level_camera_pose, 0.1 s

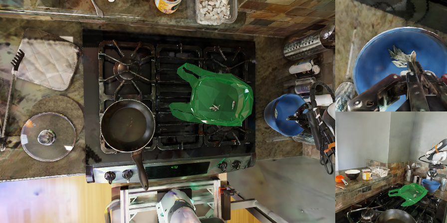R 676 621 -36, 0 100 -2, -32 1 95, 6. Camera 770, 21 98 -1, 98 -21 0
R669655241500600498468501595006

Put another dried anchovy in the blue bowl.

R675666242500600500469500595000
